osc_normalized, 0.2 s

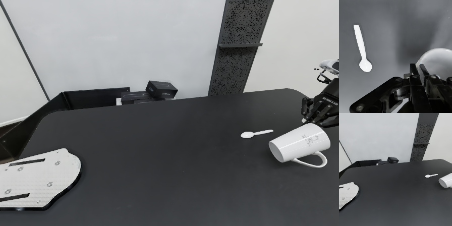R 541 -76 106, -6 44 -90, -100 -3 5, 8. Camera 271 448 463, 76 -21 -61, -25 -97 2

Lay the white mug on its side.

[0.000, 0.005, -0.052, 0.132, 0.000, 0.005, 1.00]
